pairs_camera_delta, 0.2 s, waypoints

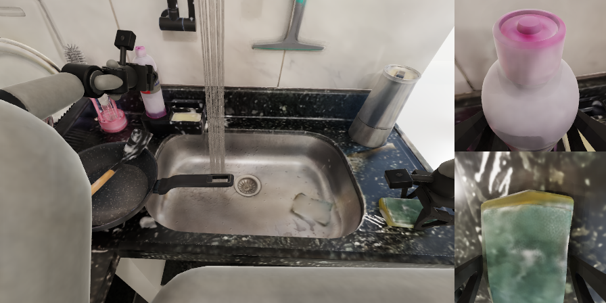R 456 147 553, -11 75 65, 21 -62 75, 82. L -245 -229 674, 19 -35 92, 98 16 -14, 61. Base. Camera 682, 1 -70 -72

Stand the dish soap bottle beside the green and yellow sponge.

R: position x=+1 y=+0 z=+0 rotation rx=+0.2 ry=+0.1 rz=+0.0 grip=+1 | L: position x=+0 y=+0 z=+0 rotation rx=+0.0 ry=+0.0 rz=+0.1 grip=-11 | base forward=+0 left=+0 turn_left=+0.0
